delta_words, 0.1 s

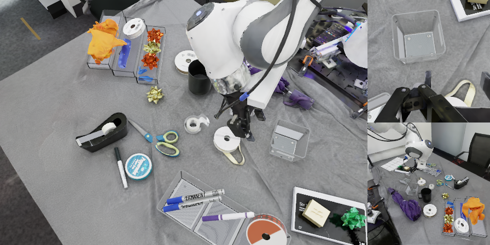R 197 639 312, 48 82 -31, -53 -1 -85, 68. Camera 777, 0 89 46, 100 0 0

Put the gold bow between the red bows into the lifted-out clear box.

R left 32 up 6 away 42 tipaway 2 ccw 4 tipleft 3 close 1
